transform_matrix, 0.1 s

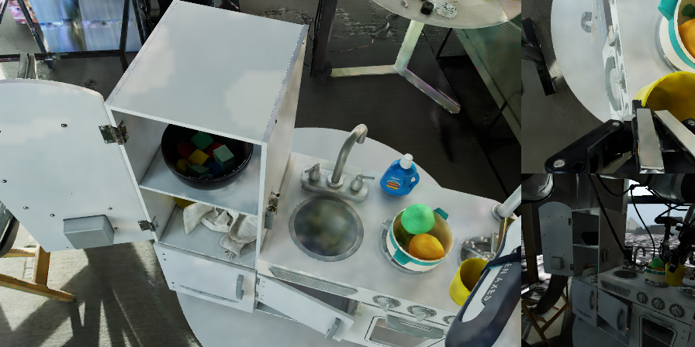R 456 -338 128, 16 27 -95, 96 -27 8, 4. Camera 144 24 869, 57 5 -82, 14 -99 3
matrix: 0.231 0.960 0.156 0.456 0.924 -0.266 0.274 -0.338 0.305 0.081 -0.949 0.128; gripper: 0.004

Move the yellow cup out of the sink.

matrix: 0.220 0.958 0.182 0.478 0.924 -0.265 0.277 -0.349 0.314 0.108 -0.943 0.091; gripper: 0.000
